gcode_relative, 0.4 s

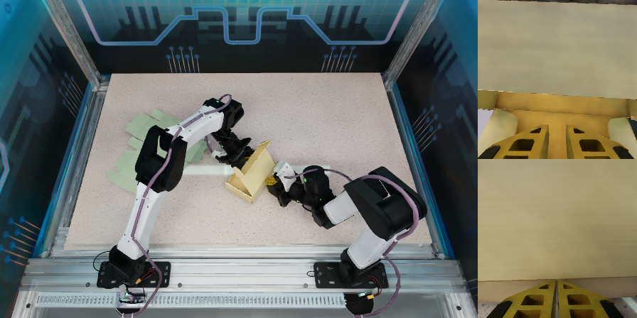R 276 -83 40, 51 75 -41, 82 -57 -1, 0. L 307 -29 63, -45 -58 -68, 82 -56 -6, 13. Camera -167 7 946, 50 0 -86, 0 -100 0

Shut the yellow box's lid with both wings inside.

T1 G91 G1 X0.6 Y0.0 Z0.3
T2 G91 G1 X-0.2 Y-0.3 Z0.7 A0.3 B-0.2 C-0.3 S15.0
